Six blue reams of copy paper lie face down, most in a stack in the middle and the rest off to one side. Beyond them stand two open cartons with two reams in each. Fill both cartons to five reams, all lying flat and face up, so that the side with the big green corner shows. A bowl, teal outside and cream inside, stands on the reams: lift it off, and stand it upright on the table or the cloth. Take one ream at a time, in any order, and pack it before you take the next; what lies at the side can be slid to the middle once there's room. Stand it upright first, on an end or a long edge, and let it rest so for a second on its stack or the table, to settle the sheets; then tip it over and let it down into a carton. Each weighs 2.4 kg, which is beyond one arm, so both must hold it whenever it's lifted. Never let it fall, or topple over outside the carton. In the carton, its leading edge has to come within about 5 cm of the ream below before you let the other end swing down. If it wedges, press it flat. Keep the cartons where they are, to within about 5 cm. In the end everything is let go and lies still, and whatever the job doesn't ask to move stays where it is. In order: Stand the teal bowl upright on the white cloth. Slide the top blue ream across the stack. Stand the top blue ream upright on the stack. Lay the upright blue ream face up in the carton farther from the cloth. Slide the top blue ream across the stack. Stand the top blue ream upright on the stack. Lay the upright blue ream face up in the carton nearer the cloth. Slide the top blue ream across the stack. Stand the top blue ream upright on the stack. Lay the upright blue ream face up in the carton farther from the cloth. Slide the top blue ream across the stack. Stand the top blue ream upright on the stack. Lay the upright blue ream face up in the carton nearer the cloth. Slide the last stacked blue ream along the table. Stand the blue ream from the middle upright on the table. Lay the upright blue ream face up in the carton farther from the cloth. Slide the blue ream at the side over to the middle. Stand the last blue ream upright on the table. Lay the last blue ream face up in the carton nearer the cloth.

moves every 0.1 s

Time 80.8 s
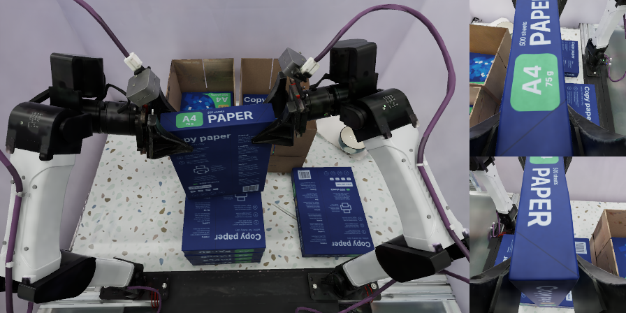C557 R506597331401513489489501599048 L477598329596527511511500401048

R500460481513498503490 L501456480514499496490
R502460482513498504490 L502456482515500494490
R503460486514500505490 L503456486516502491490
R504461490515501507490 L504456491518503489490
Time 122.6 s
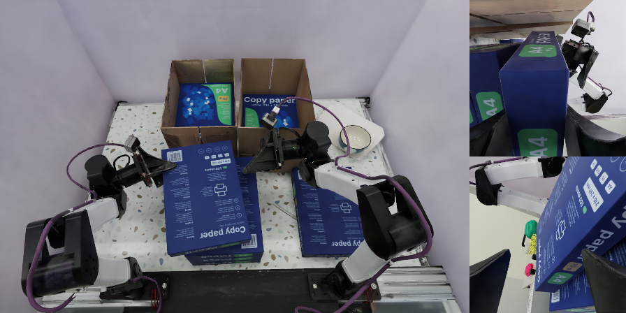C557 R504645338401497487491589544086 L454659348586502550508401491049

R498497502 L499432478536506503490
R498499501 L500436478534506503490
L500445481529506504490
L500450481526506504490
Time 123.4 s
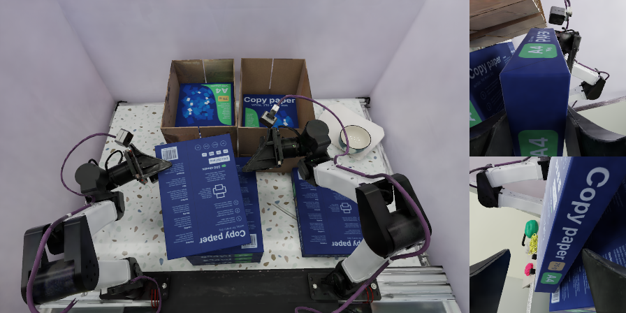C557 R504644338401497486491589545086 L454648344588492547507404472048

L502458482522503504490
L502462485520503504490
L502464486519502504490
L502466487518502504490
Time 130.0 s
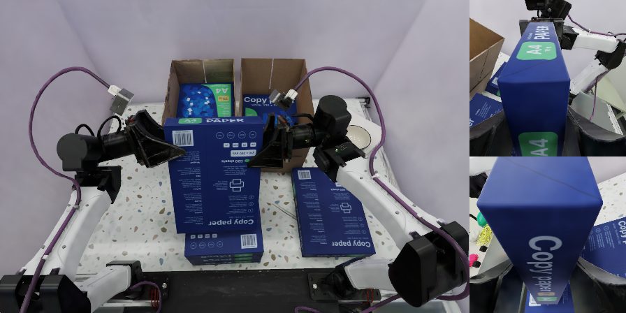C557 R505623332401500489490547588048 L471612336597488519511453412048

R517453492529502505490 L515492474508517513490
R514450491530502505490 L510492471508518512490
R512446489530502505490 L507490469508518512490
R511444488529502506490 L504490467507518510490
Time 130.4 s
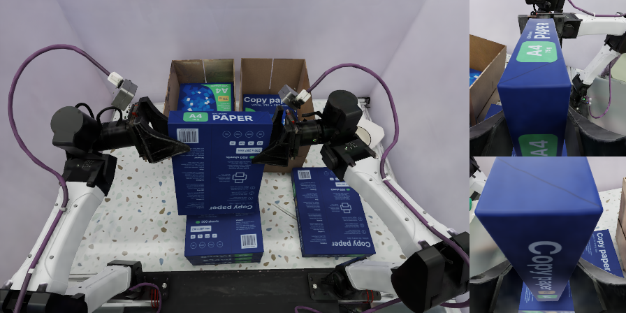C557 R507619333401500490490525596048 L474605335599494513511475404048

R510441487528502506490 L503488467507518509490
R509442486527503506490 L502490467506518508490
R509443487527503506490 L501491468506518507490
R509446488529503506490 L501494469507518506490
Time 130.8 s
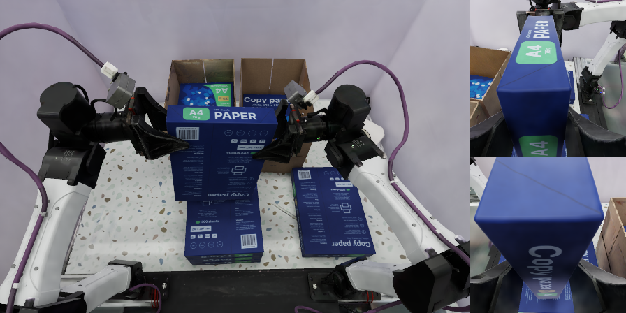C557 R507614333400499490490507599048 L475599332599500511511494401048

R509448489531503506490 L501496470509518505490
R509457489524503505490 L501502473504516504490
R508463489517502504490 L501505476499514503490
R508467488511501503490 L500506478495512501490
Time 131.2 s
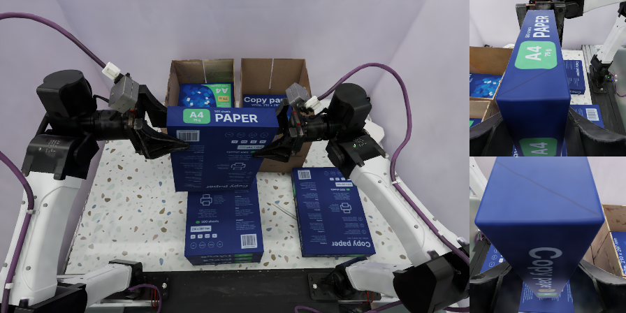C557 R507615334400500491491497600048 L475599332599507511511505401048

R508470488507501503490 L500505480494511499490
R508466488508501504490 L501501480494513497490
R508467489507501504490 L501498482495512496490
R507468490507501504490 L501497483496512496490
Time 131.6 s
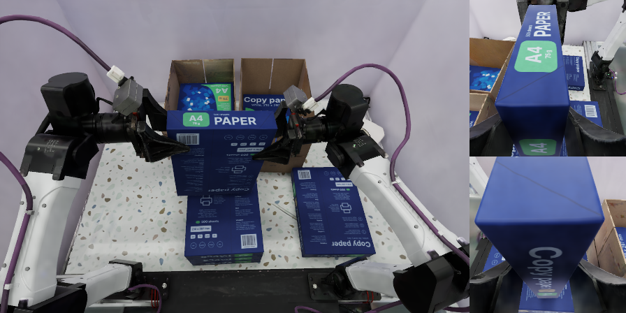C557 R507616334400501491491499600048 L475601332599510513513502401049

R507469490506500504490 L501497484496512496490
R507472491505500504490 L501497485497511497490
R507473491504500503490 L501496486497510497490
R507475492504500503490 L501496487497510496490
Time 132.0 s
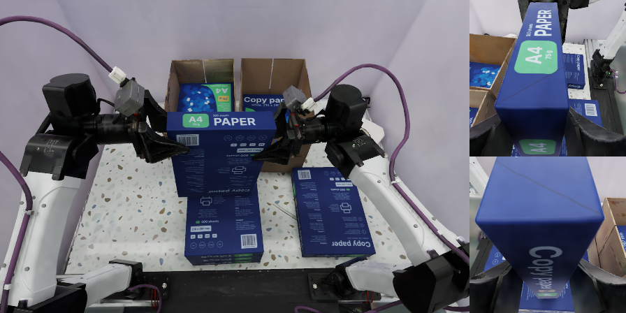C557 R507617334400502491491500600048 L475602332598512514514501401049

R507475491503500503490 L502495487497510496490
R507474491503500504490 L502494487498511495490
R507474491503500504490 L502493487498511495490
R507473491503500504490 L502493487498511495490
R507473491503500504490 L502493487498511495490
R507473491504500504490 L502493487498511495490
R507474491503500503490 L502493487498511495490
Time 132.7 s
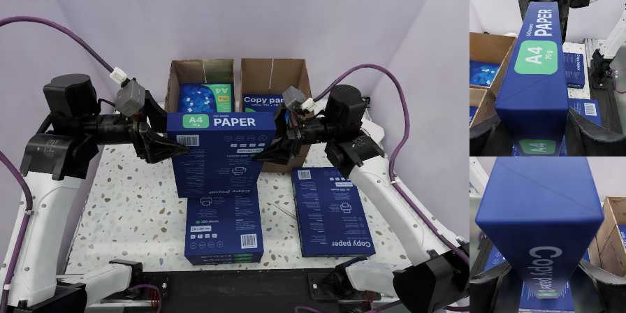C557 R507617334400502491491501600048 L475602332598512515515500401049

R506474492504500503490 L502493487498511495490
R506474492504500503490 L502493487499511495490
R506475492504500503490 L502493487499510496490
R505476492505500503490 L501493486500510496490
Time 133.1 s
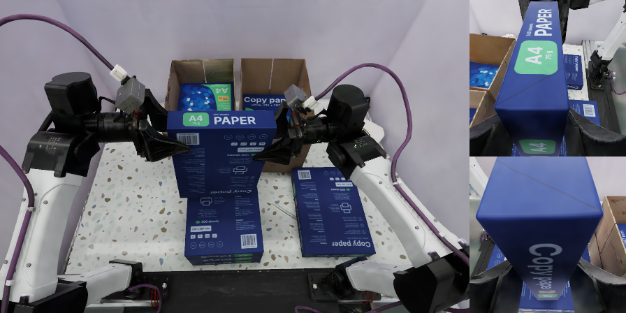C557 R508616334400501493493502600048 L475602332599511513513499401049

R504479493505499503490 L501495486500509497490
R502484494505498502490 L501498487500508497490
R501489496504497502490 L500499488499507498490
R500492497503497501490 L500500489498506498490
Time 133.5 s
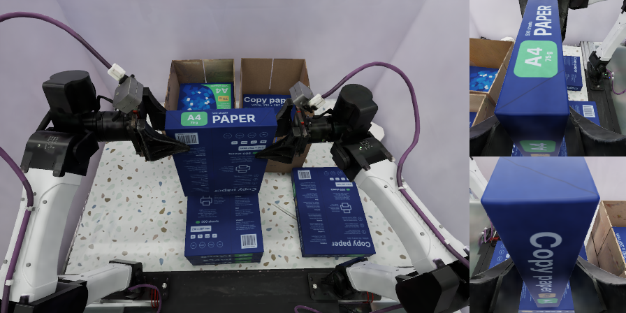C557 R509613333400500494494501600048 L475601332599510511511501401049

R499492497503497501490 L500500488498506498490
R499494497503497501490 L501500489498506498490
R499495497503497500490 L501501489498506498490
R499497497503497500490 L502501489498506498490
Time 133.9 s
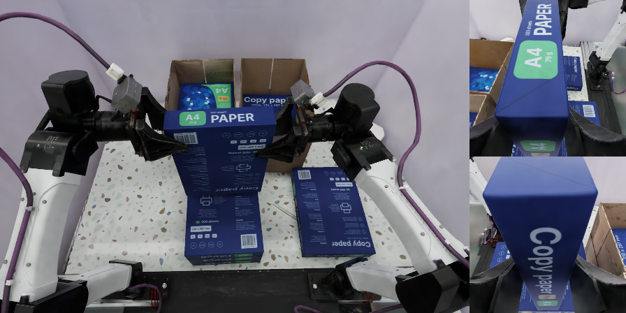C557 R509611333400499494494500600048 L475600332599510511511501401049

R499497497503497500490 L502501489498506498490
R499500497502497500490 L502501489497506499490
R499501498502497500490 L502502490497505499490
R498502498 L502502490497505499490
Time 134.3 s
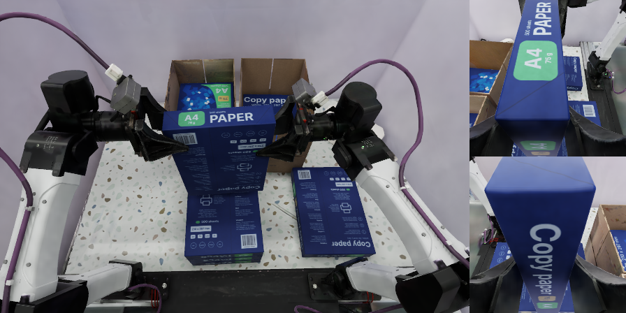C557 R509610333400499494494500600048 L475600332599509510510502401049

R498502498 L502502490497505499490
R498502498 L502501491497505499490
R499502498 L502501491497504499490
R499502499 L502501492496504499490
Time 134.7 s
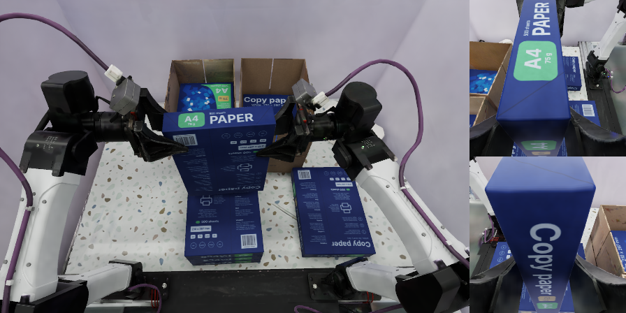C557 R509610333400499493493499600048 L475600331599509509509502400048

R498502499 L502501493497503499490
R498502500 L502501495497502499490
R498501501 L502501495497502499490
R499502501 L502501495497502500490
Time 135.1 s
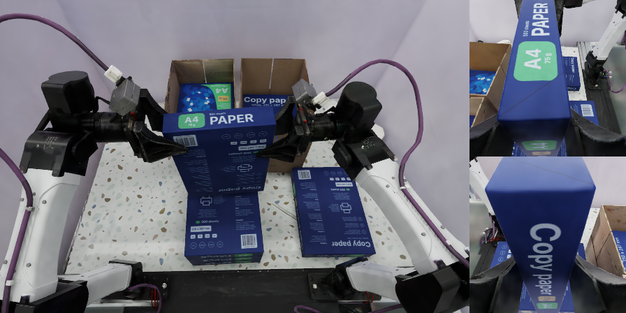C557 R509611332400499492492499600048 L475600331599509508508502400048

R499501501 L501501496497502500490
L501501497497501500490
L500500497
L500500497
L500500497
L500500497
L500500497
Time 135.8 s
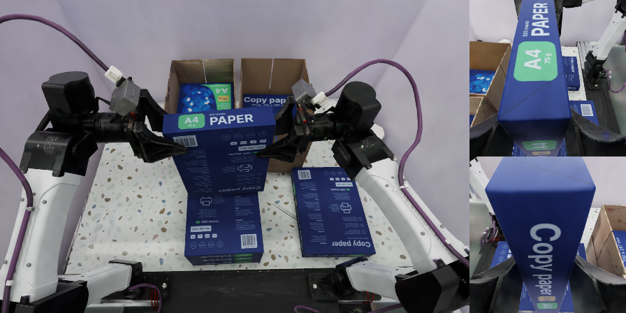C557 R509611332400499492492499600048 L475601331599509508508502400048

L501500497
L501500498
L501499498
R500514501499501500490 L500511500498500500490
R499530502497500499490 L500524502498499501490
R499533502496500499490 L500527502
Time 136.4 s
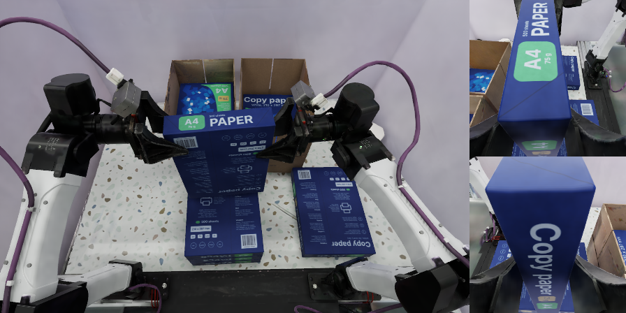C557 R509613333400499491491500600048 L474603331599509508508500400048

R499535502496501499490 L500528502
R500529501 L501522501
R500531501496501499490 L500523502499498501490
R500536501493501498490 L500527502495497502490
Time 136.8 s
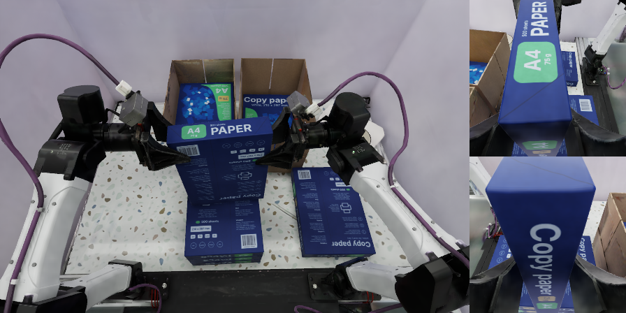C557 R509619333400500490490503599048 L474609330599510508508498400048

R500540500488500496490 L500531503490496503490
R500548500482501495490 L500539505484496504490
R500552500478501493490 L500543507480496505490
R500557499475501493490 L500548507477495506490
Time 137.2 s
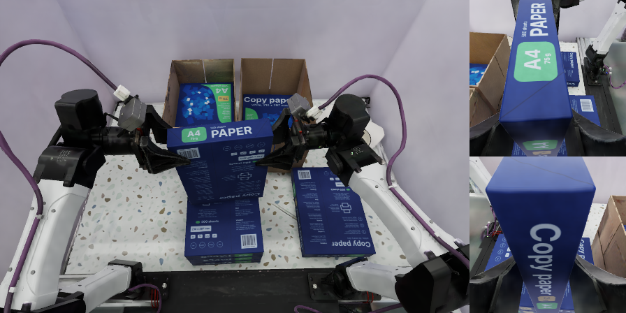C557 R509620332401499489489500599048 L474610329599509508508500400049

R500556500474501492539 L500547508476495507539
R500555500475502492539 L500546508476495507539
R500553500474502492537 L500544509476495507537
R500551506472506492505 L499542518480491508500
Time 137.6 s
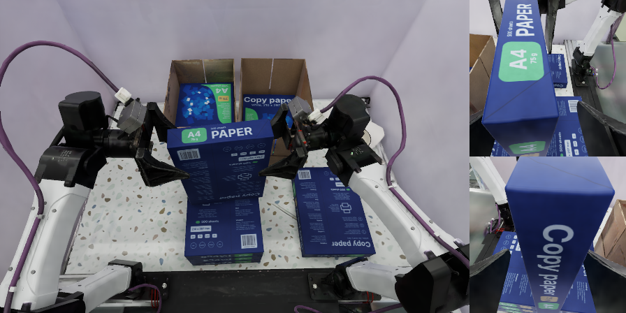C557 R510620330401499483483497598086 L475610325600507501501494400086

R499545509474507492500 L498535523485489509500
R499538511476509493500 L498528525489488508500
R499528512480510494500 L498518526494488507500
R499518513483510495500 L498508526500488506500
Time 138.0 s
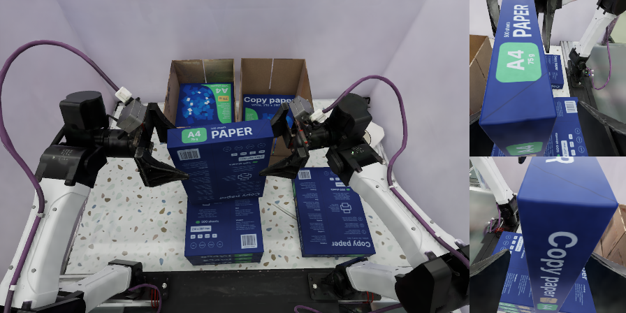C557 R510618329402499482482493598086 L475609325600506499500493400086

R499510513486511497500 L498499525504489505500
R499507514488511498500 L499494524507489504500
R499519515484511496500 L499503525503489504500
R498531518477511495500 L499512526499489505500
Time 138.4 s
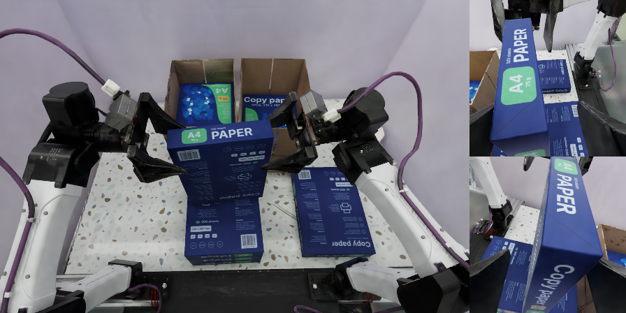C557 R510608328402497481483477596086 L475602324600504499499505400087

R497540519473511494500 L499520527495488505500
R497545520471511494500 L499522528494487506500
R497546520471511493500 L499522528494487506500
R497546520471511493500 L499523528493487506500
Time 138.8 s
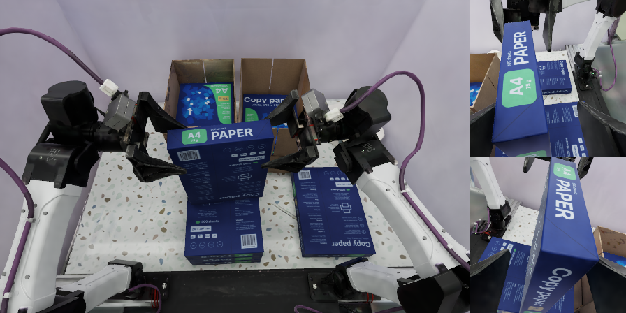C557 R510607328402496482483476596086 L475601324600504498498506400087

R497546520471510493500 L499523528493487506500
R497544519472510494500 L499522527493487506500
R498541516475508494500 L498521524494488506500
R499532512479507495500 L498518521495488505500
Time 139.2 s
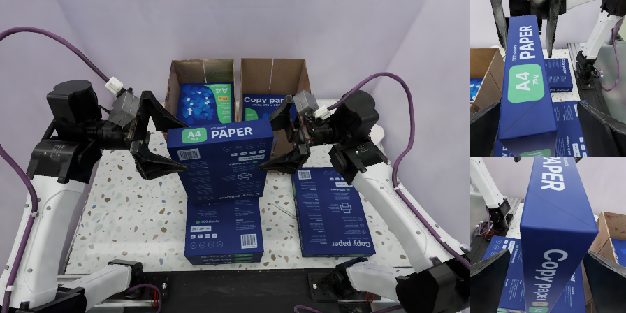C557 R509615332401498488488490599086 L475603327600506501501502400087

R500518505484505496500 L498515517497490504500
R500510500489502498500 L498510514499491504500
R501506497492500498500 L498504510501493503500
R501504496495499499500 L498499506502496501500
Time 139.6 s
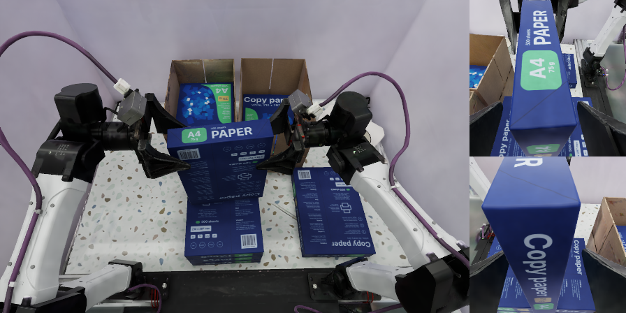C557 R509618334400500492492500600086 L475608330599509508508498400087

R500501496 L499497503502498500500
R500499497 L500496501
R500498497 L500496499
R500497497 L500496499
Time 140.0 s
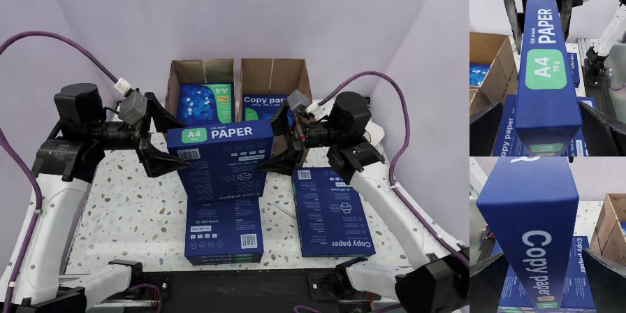C557 R509619333400500492492503600086 L475608331599510509509499400087

R500497497 L500496498
R500497497 L500497498
R500498498 L500497497
R500498498 L500498497
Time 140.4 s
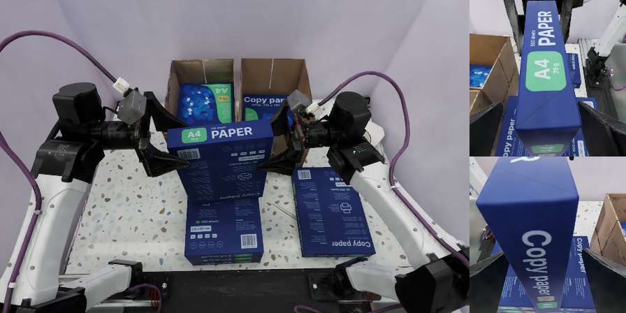C557 R509619333400500492492503600086 L475607331599509509509500400087

R500498498 L500499497
R500498498 L500499498
R500498498
R500498499
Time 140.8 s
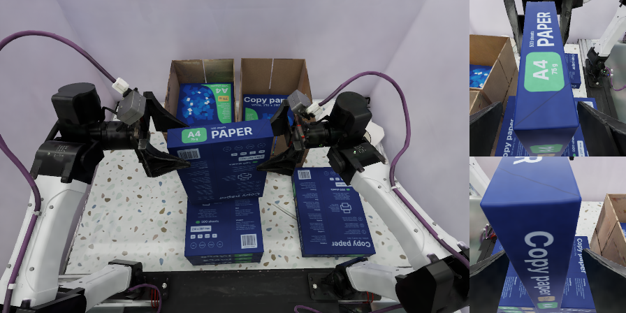C557 R509618333400500492492502600086 L475607331599509509509500400087

hold
hold
hold
hold
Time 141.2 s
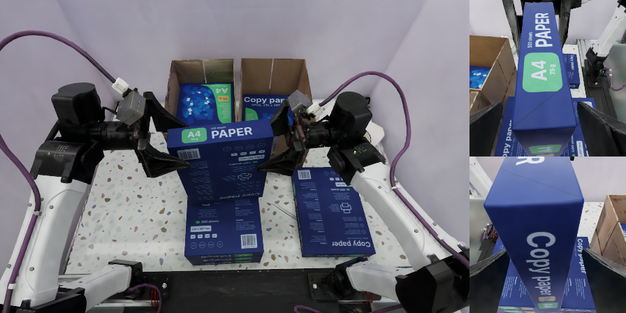C557 R509618333400500491491502600086 L475607330599509508508500400087

hold
hold
R498495500499500498500 L502503500500499502500
R495490499499500495500 L504506499
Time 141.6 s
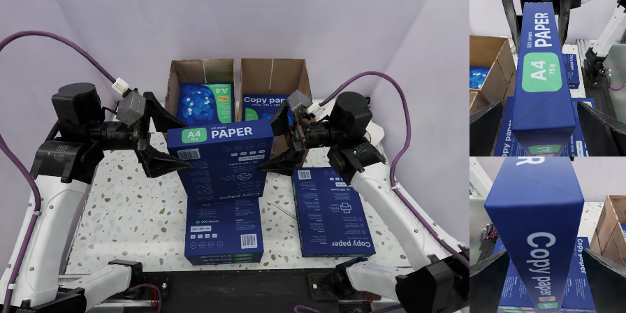C557 R509618332400500491491502600086 L475607330599509508508500400087

R493485498499500493500 L506508499500498503500
R492484499499500491500 L507509500500497504500
R492492501498501489500 L507511501500497505500
R493499503498501487500 L506513501500496506500
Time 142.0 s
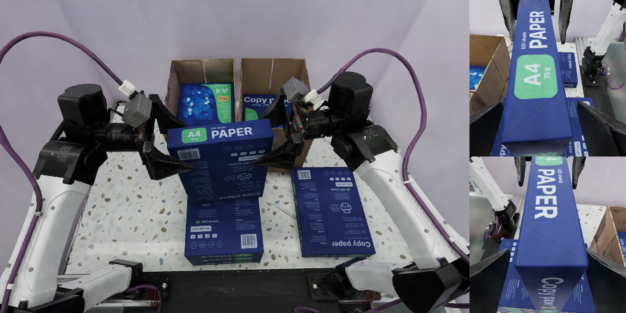C557 R507609331401505488488498599086 L477608329599511507507499400087

R495506503497502489460 L503512502500496505460
R499511502497502491460 L501509503500496504460
R502515500496502494460 L500506504501496503460
R502510501498501496460 L500505502500497502460
